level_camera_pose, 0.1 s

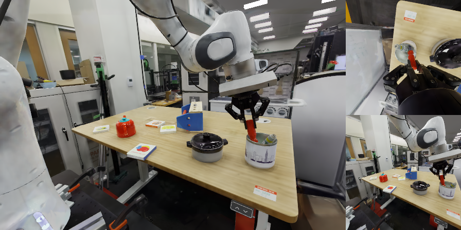R 251 198 479, 25 97 2, -90 22 38, 24. Camera 331, -2 28 96, 100 8 0
R563549370525597502410522538024

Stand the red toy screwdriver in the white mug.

R563553369525597504410522538000
